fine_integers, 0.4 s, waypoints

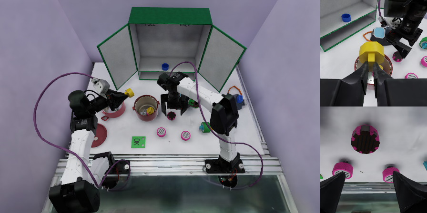R 272 -37 100, 2 -2 -100, 5 -100 2, 81. L 282 206 271, 63 -78 -6, -77 -63 8, 9. Camera -107 37 850, 49 0 -87, -1 -100 0
27217,-3687,10032,31213,720,262,8051,28211,20559,27125,17542,-7550,15987,941

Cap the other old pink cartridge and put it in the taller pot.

28622,-3299,8330,31343,-2732,101,8074,28210,20558,27122,17542,-7550,15987,0
